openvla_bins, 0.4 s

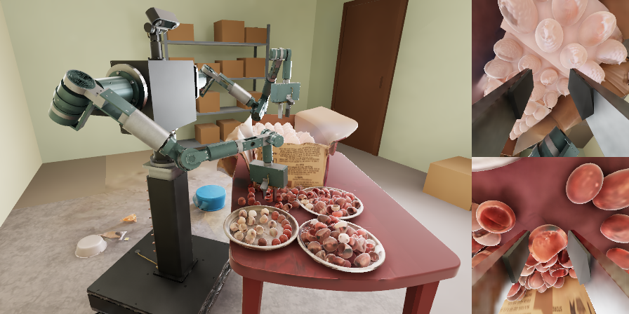R 143 168 1123, 9 89 44, -85 -16 51, 41. L 238 -208 1303, 0 94 34, -82 19 -53, 40. Camera 578, 0 -94 -34

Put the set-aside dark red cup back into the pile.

125 83 122 130 113 117 120 128 128 128 128 128 128 128
